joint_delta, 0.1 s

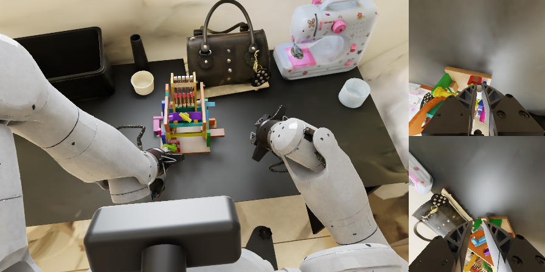R joints -92 -54 84 -126 141 -51 -65, 437 -195 144, 62 17 -76, -72 51 -47, 21. L joints -27 -85 68 -120 0 37 -8, 408 52 70, 55 -23 -80, 2 96 -26, 13. Camera 0 -27 856, 51 -4 -86, -7 -100 0

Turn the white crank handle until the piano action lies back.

R500500500500500500500501 L488491480500490502486496
